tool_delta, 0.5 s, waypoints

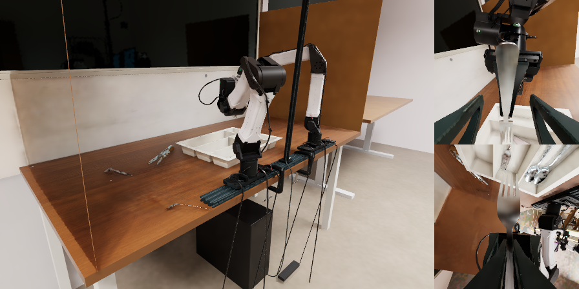R 105 175 1206, -55 54 -63, 83 27 -49, 9. L 102 153 1187, 39 -7 92, 90 24 -37, 61. Camera 428, 0 31 95, 100 0 0

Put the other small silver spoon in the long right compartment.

R500500500500500500491 L500500500500500500458
